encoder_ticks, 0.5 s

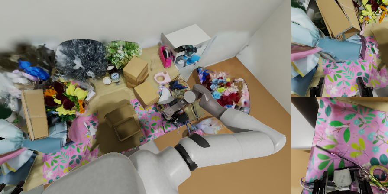R joints -76 63 49 -115 8 -7 68, 183 -355 41, 0 46 -89, 100 -1 -1, 57. L joints 63 31 -79 -129 -42 40 -61, 261 426 255, 74 -35 -58, -40 -91 3, 70. Camera 73 -107 861, 36 -22 -91, -53 -85 0
1185,2769,2610,739,2137,1964,2816,57,2763,2400,1145,576,1570,2504,1355,70

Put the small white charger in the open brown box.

1204,2758,2616,728,2138,1975,2841,30,2763,2400,1145,576,1570,2504,1355,70
